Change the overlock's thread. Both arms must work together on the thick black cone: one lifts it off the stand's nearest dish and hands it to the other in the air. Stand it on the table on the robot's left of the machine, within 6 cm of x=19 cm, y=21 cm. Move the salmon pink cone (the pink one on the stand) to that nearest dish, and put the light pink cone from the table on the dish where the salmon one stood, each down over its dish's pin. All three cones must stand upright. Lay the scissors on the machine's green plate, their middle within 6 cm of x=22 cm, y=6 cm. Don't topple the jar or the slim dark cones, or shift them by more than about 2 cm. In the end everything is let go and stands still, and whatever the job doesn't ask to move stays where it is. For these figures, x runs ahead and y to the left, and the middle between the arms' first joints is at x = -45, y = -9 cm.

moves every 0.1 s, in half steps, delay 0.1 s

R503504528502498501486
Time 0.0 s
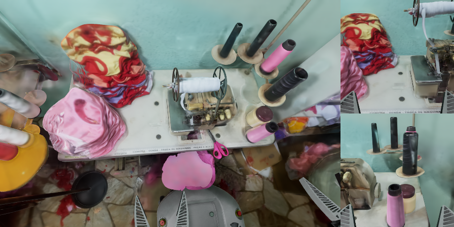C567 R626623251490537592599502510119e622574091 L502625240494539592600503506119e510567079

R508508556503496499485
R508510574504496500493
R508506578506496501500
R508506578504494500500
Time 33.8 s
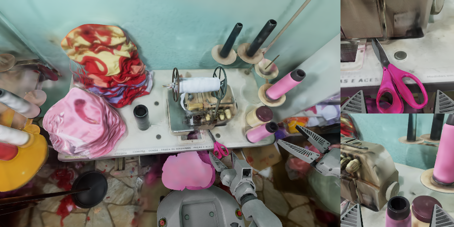C567 R624639289452545575584500554099e653611143 L576690279498569573600502501098e522618154

R508504497 L506502501
R510502498 L506502501e493500510
R510504498 L506502501e492500512
R510504498 L504502502
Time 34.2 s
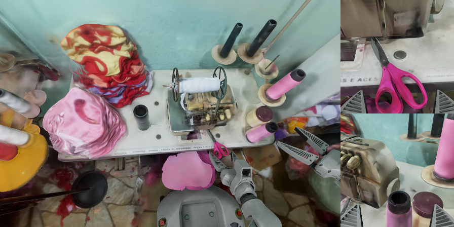C567 R624641288451545575584501554099e653611142 L576690279498569573600501501098e521618154

R509502500 L504502500
R506498501 L504502500
R505496502
R505494502
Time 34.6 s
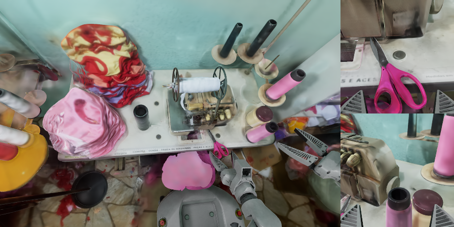C567 R625642288451545575584501554099e653611141 L577690279498569573600501501098e521618155

R505494504
R505494504
R505494502
R505496502
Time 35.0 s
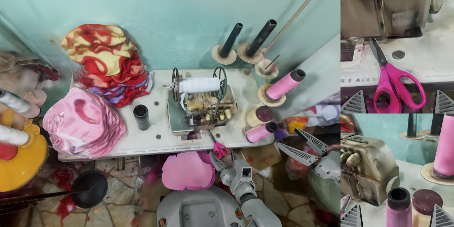C567 R625642288452545575584500554099e653611141 L577690279498569573600501501098e521618155

hold
hold
hold
R497506507 L500500500500500500460
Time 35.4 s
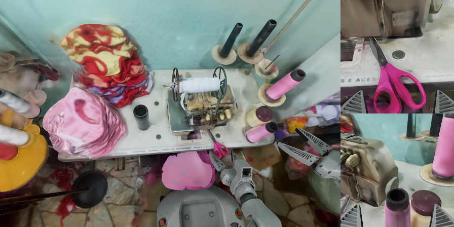C567 R625642288452545575584500554099e653611141 L577690279498569573600501501098e521618155

R492514514 L500500500500500500460
R484522521 L500500500500500500460
R481524527 L500500500500500500460
R479528532 L500500500500500500460
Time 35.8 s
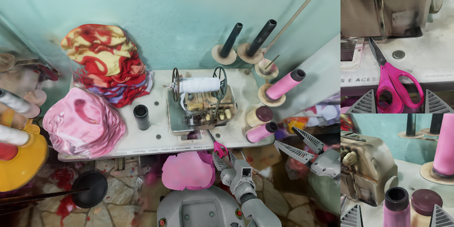C567 R623646291452545575584500554099e652612144 L577690279498569573600501501069e521618155

R477532536 L500500500500500500460
R478532538 L501498483
R478530538 L501496468
R482524531 L501474470494502499490
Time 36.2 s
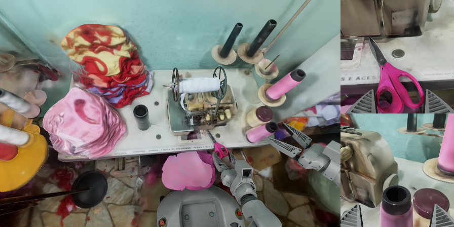C567 R620653298452545575584500554099e650614149 L577690276499569572600501501069e521618154

R486516522 L495456482491504500490
R488512517 L495452491491504500490
R488510512 L497466492493502501490
R490508508 L500472496494502499490
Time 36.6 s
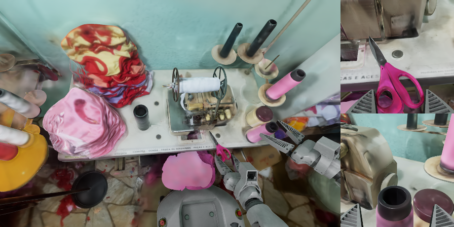C567 R618655301452545575584500554099e649615152 L577682273500573568600501498069e521618152

R490506507 L498476499
R492506507 L496478500496502500490
R493504506 L496482498
R492504503 L497484501
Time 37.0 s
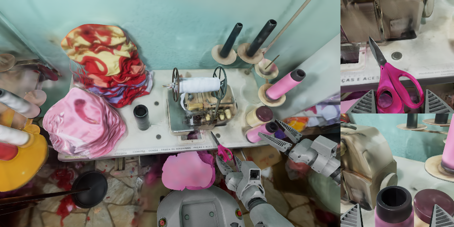C567 R617656302452545575584500554099e648615153 L577678273501575566600501497069e523618153

R492504503 L497488501
R492504503 L497488501497500501490
R492504503 L496488500496500500490
R492504503 L497486501
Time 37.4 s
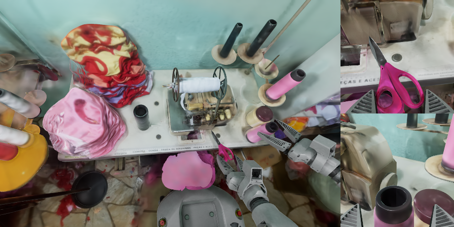C567 R617657303452545576584500554099e648615154 L577676273501576565600501497069e524618154

R494502504 L497490501
R495500502 L498496499
R493502501
R494502499
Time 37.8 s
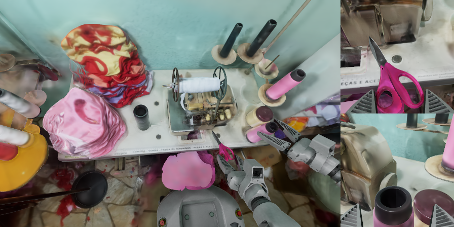C567 R617657303452545576584500554099e648615154 L577675273501576565600501497069e525618154

R494502499
hold
hold
hold
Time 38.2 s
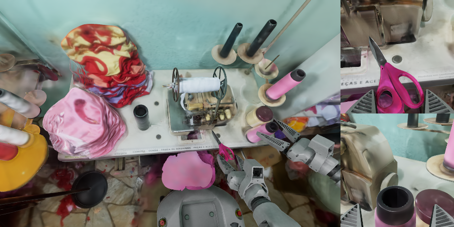C567 R616657303452545575584500554099e648615154 L577675273501576565600501497069e525618154

hold
hold
R500500500500500500460 L486488492
R500500500500500500460 L475476482
R500500500500500500460 L460466473
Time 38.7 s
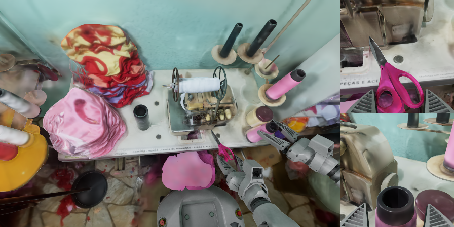C567 R616657303452545575584500554059e648615154 L574672272501576565600501497069e524618152

R500500500500500500460 L453462468500502500490
R500500500500500500460 L463472475
R500500500500500500460 L461476480500504500490
L449470481
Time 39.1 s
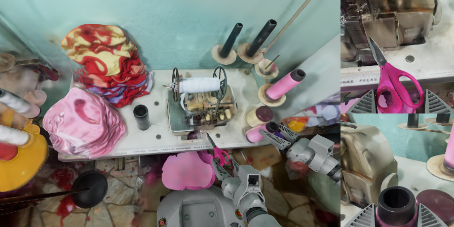C567 R616657303452545575584500554059e648615154 L566666267502576565600501496069e521618147

L454472486
R500478500 L454478490500506500490
R500458500 L442478493500510500490
R504458502 L433478503500508504490e392496530
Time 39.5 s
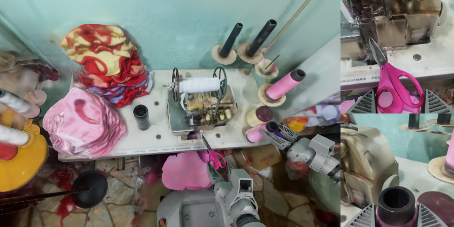C567 R615654303451544575584500554059e648615154 L557661264506577564600499493069e511618147

R506448501 L431480511502508505490e403488524
R506432501 L432484515503508503490
R504424500 L437486513501508503490
R503426499 L441488519501510503490
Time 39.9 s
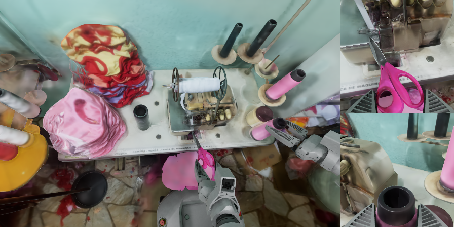C567 R616642303452545576584500554059e650615156 L545658265509576564599499487069e493615151

R503424499 L441490524500512504490
R502424501 L439494527500510504490
R503424503 L447498535501512503490
R504422506 L456500544500514500490e408440539
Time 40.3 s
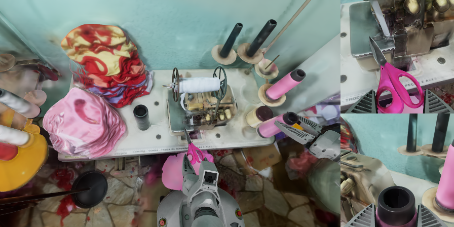C567 R616628303452545575584500554059e653614161 L535657270514576563598500479069e478608156

R503422508 L451498550501512503490e407430546
R505422513 L454500558503510503490
R508420517 L467502559501512503490
R509420519 L467502562501512503490e444432556
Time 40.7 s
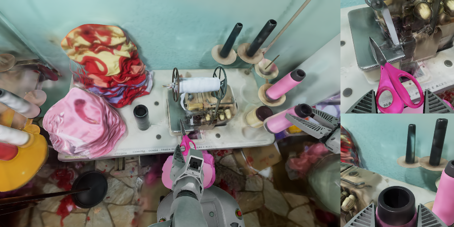C567 R617614305452545575584501554058e655613172 L529658279520577561595500470069e464597164

R508420521 L468500567501510503490e446424557
R510420522 L462498570503510503490
R510420522e529466572 L464494569504510502490
R509420524e541456569 L465496568504510502490
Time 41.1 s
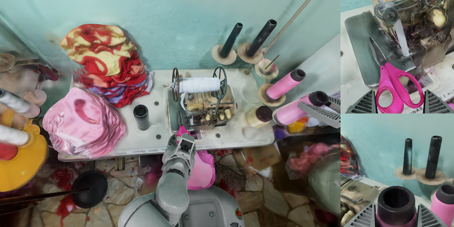C567 R616599309451545575584501555058e660608185 L524659290525577559592500461069e456585174

R519424526 L468498567502512501490e482448549
R521424527 L469496567502512501490e487450549
R523428526e568428544 L468494560504506502490
R522434523e554434535 L478498543504504502490
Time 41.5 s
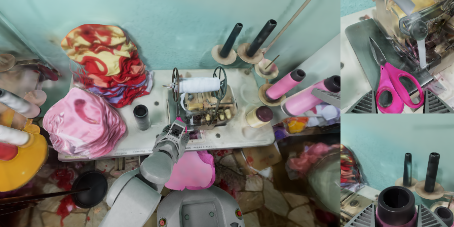C567 R617586313450545574584502555058e668598195 L520660300530577557589500454069e454578182

R519442522 L488504527
R512454517 L489502524
R507470510e525464513 L494502519502502501490
R506478507e526466505 L498504510
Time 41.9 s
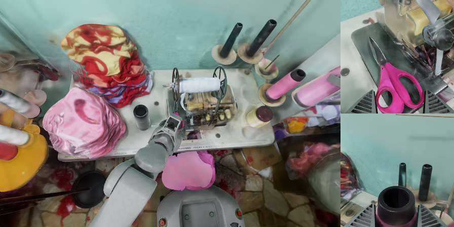C567 R619577316451545575584501554058e675590200 L519662303530577556588500452069e454576185

R507478508 L497502507
R504478506 L496504505
R501482503e525470498 L497506503
R502488501e531466490 L498504504
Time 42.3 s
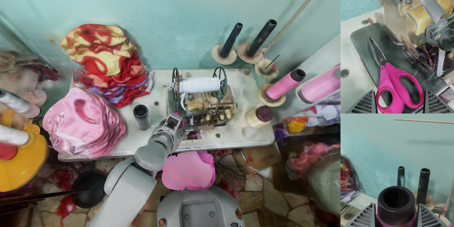C567 R619573317451544575584501554058e678585201 L518662304530577557588501452069e454576186

R509490504 L498504504
R505492502 L499506502
R501490503e524470491 L499506502
R501490503e532464484 L499504502
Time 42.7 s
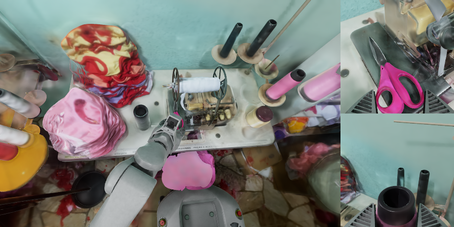C567 R619571318451544575584501554058e682581200 L518663304530577557588501452069e454577186

R507496503 L499504502
R504502500
hold
hold
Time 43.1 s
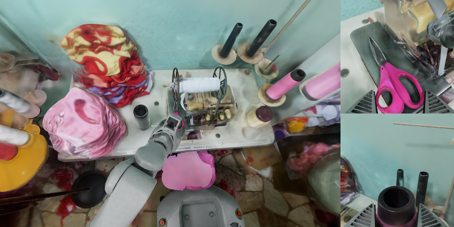C567 R620570319452544576584500554058e685578198 L518663304530577557588501452069e455577186

hold
hold
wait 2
R507500529 L500498500500500500515
R512500556 L500498500500500500515
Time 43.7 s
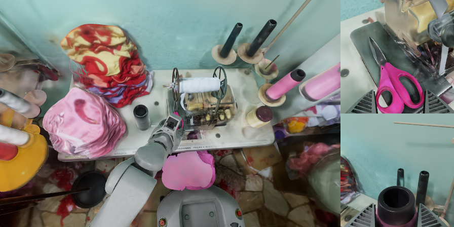C567 R620572320452545575584501554058e685576199 L518663304530576557588501452069e455577186

R518490572e511454525 L499496497500500500514
R518480576e506454531 L497492497
R525478580 L495490496
R517472554 L494496493
